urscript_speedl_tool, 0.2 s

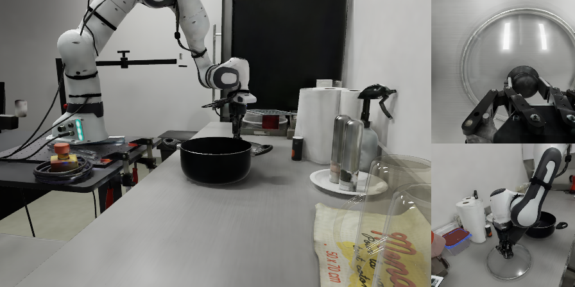R 93 340 1416, -1 100 0, 20 0 98, 47. Camera 388, 0 24 97, 100 0 0

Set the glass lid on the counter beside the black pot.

speedl(in_tool([-0.003, 0.001, 0.025, 0.00, 0.00, 0.00]), a=5)
rq_move(235)
